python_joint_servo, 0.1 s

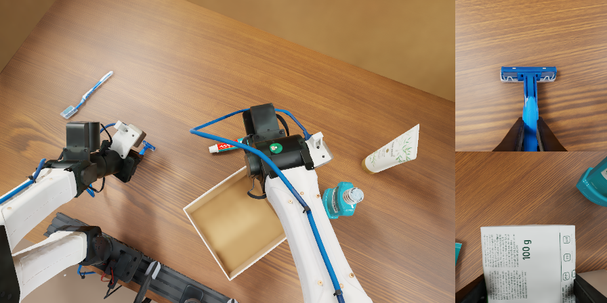R joints 38 107 89 -66 23 75, 337 -78 140, 30 -26 -92, -63 -77 1, 53. L joints 22 74 20 -11 20 26, 242 286 15, 50 -16 -85, -15 -98 10, 9. Camera 146 -21 778, 26 12 -96, 42 -91 0
right.servo_j([0.656, 1.868, 1.552, -1.154, 0.401, 1.309])
right.gripper.move(0.053)
left.servo_j([0.390, 1.290, 0.348, -0.189, 0.345, 0.457])
left.gripper.move(0.009)

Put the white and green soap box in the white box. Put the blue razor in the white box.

right.servo_j([0.842, 1.790, 1.652, -1.310, 0.449, 1.432])
right.gripper.move(0.048)
left.servo_j([0.389, 1.295, 0.345, -0.191, 0.349, 0.455])
left.gripper.move(0.003)
